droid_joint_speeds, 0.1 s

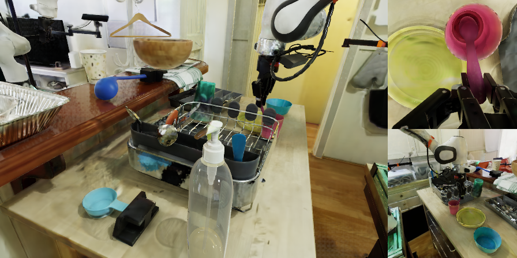R joints -15 5 -5 -131 0 137 -3, 495 -187 122, 1 0 -100, 31 95 0, 22. Camera 399 615 390, 36 -82 -44, -91 -42 3

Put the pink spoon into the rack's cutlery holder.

[0.01, -0.10, 0.00, 0.39, -0.01, -0.50, 0.02, 1.00]
